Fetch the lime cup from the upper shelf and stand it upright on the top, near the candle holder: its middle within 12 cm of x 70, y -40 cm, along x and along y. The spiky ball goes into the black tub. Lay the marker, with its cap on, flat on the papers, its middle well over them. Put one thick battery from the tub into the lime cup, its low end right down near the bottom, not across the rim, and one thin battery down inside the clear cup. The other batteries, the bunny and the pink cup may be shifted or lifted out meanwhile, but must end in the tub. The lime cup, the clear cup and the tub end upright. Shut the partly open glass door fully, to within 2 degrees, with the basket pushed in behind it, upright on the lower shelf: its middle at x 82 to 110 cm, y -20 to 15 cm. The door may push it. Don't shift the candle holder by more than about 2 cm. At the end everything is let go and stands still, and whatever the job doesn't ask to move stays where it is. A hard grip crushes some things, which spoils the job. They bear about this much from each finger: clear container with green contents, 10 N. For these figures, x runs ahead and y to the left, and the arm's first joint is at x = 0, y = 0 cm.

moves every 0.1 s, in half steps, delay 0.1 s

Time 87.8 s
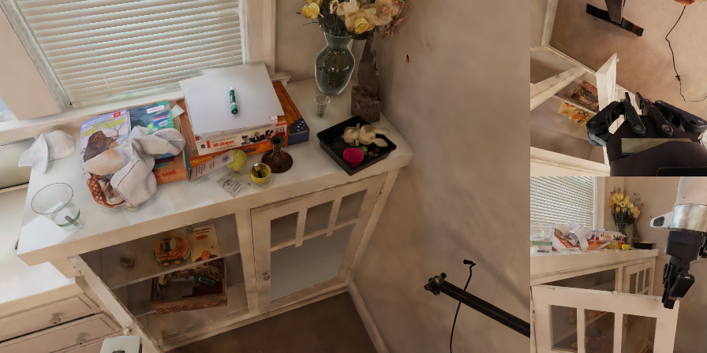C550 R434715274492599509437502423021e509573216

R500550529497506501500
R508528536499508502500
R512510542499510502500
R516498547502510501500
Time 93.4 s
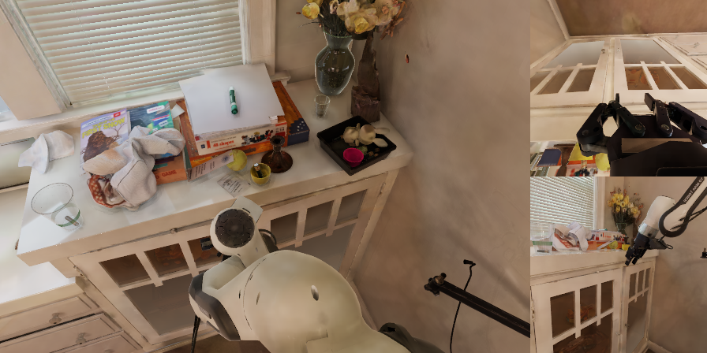C550 R473705364487590542404499472060e517583253

R521506448492496494500
R520506456494496495500
R519502458494496495500
R516498465495498496500
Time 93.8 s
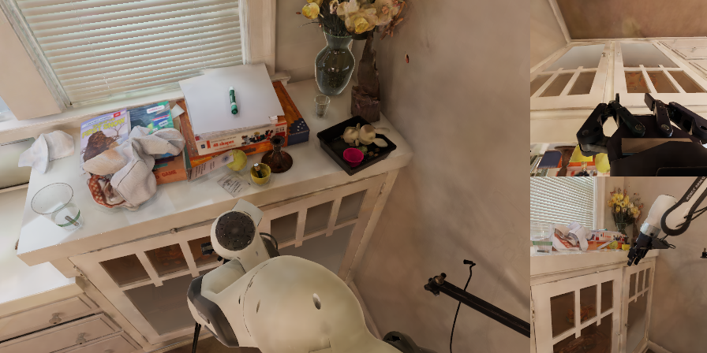C550 R474706360487591540404499471060e518581250

R511494474
R507494485
R503498493
hold
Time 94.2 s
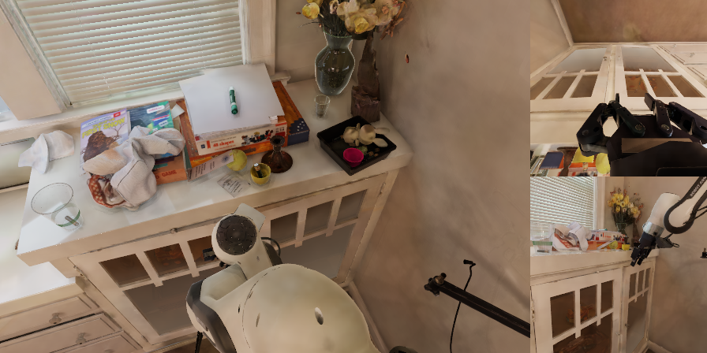C550 R476705356489592539405501470060e518580247

R498502504
R498502505
R497502507
R497502507
R497502507
R497502507
R497502507
R497502507
R497502507
R498504505
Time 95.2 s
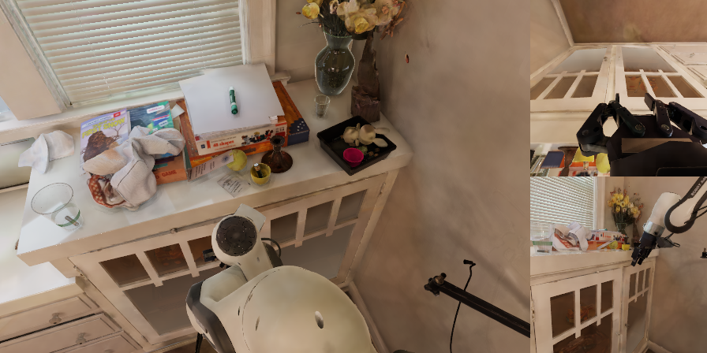C550 R476705356489592539405501470060e518579247

R498504504
R498504504
hold
hold
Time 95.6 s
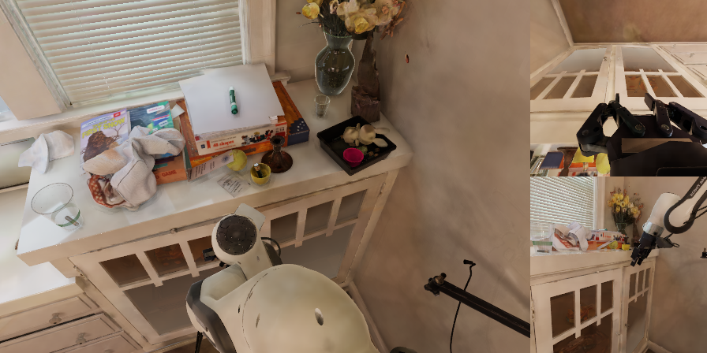C550 R476705357489592538405500470060e518580247

hold
hold
hold
hold
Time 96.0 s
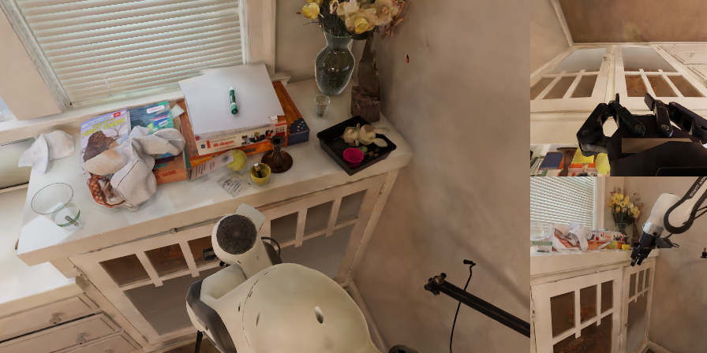C550 R476706357488592538405500470060e518580248

hold
hold
hold
hold
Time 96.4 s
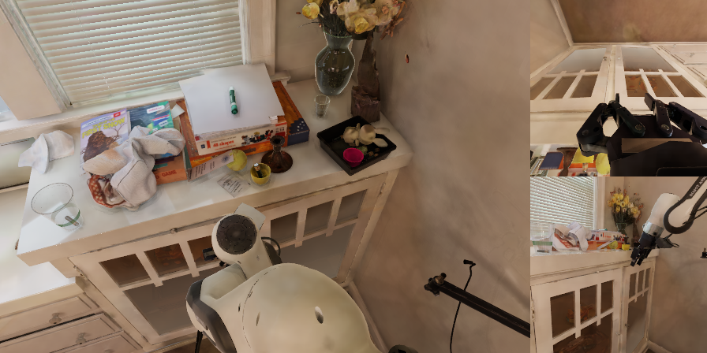C550 R476706357488592538405500470060e518580248

hold
hold
hold
hold
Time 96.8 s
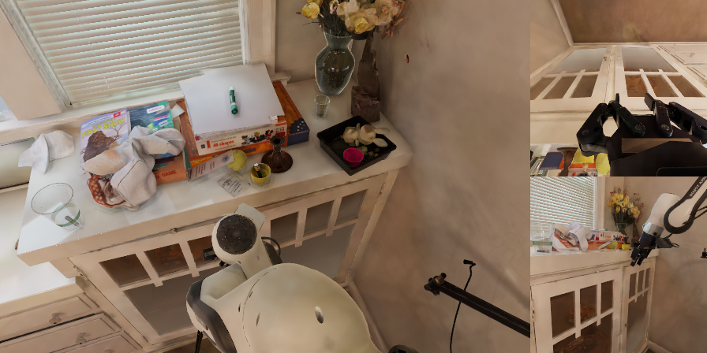C550 R476706357488592538404500470060e518580248

done
